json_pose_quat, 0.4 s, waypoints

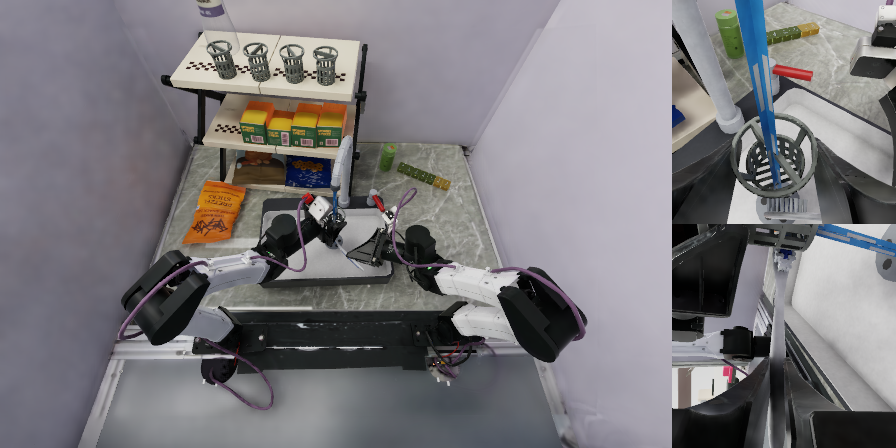R 201 -38 136, 41 89 -22, 20 -32 -93, 12. L 297 4 181, 63 -77 -3, -77 -63 -2, 58. Camera -131 33 864, 51 -3 -86, -3 -100 2
{"right": {"position": [0.201, -0.038, 0.136], "rotation": [0.582, -0.779, 0.041, -0.229], "gripper": 0.012}, "left": {"position": [0.297, 0.004, 0.181], "rotation": [0.292, 0.648, -0.313, 0.630], "gripper": 0.058}}

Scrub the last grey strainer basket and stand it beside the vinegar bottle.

{"right": {"position": [0.218, -0.021, 0.143], "rotation": [0.593, -0.774, 0.028, -0.221], "gripper": 0.000}, "left": {"position": [0.297, 0.004, 0.180], "rotation": [0.293, 0.645, -0.314, 0.632], "gripper": 0.016}}
